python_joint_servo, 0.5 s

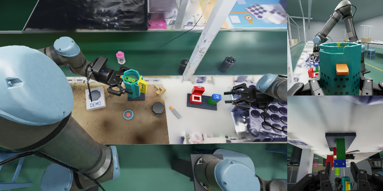R joints -122 -107 -122 -76 144 48, 356 -431 93, 12 86 -50, -99 14 0, 46. L joints -73 -106 -112 -140 37 178, 355 50 234, -37 -93 0, -93 37 0, 69. Camera 72 7 749, 41 1 -91, 0 -100 -1
right.servo_j([-2.129, -1.862, -2.138, -1.326, 2.512, 0.844])
right.gripper.move(0.046)
left.servo_j([-1.281, -1.854, -1.955, -2.441, 0.650, 3.112])
left.gripper.move(0.069)

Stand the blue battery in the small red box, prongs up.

right.servo_j([-2.089, -1.872, -2.189, -1.221, 2.534, 0.901])
right.gripper.move(0.006)
left.gripper.move(0.029)
